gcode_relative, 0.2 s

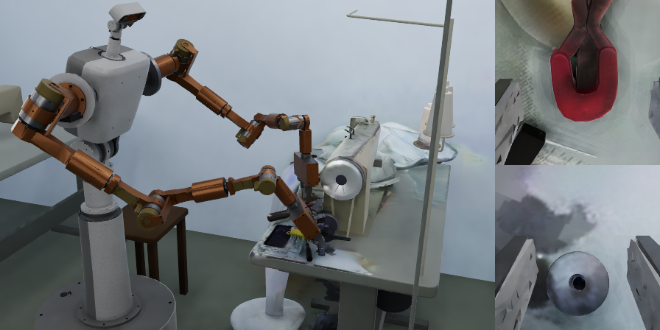R 733 -90 49, 54 25 -80, 42 -91 0, 30. L 599 246 40, 6 -3 -100, 53 -85 5, 42. Camera 1044 -1617 858, -32 88 -34, 94 34 0

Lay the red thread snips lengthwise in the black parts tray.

T1 G91 G1 X1.1 Y-0.8 Z0.2 A0.1 B0.0 C-0.1 S35.4
T2 G91 G1 X0.0 Y0.0 Z0.0 A0.0 B0.0 C0.0 S41.7
